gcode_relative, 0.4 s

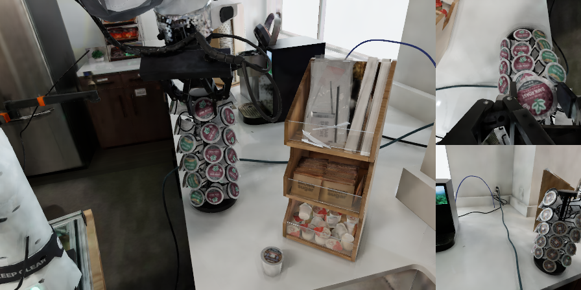R 400 -25 350, 18 29 -94, -84 55 1, 49. Camera 200 -547 572, 34 80 -48, 89 -44 -9

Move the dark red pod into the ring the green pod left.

G91 G1 X-38.0 Y27.0 Z-12.6 A0.2 B-0.1 C-13.6 S38.9
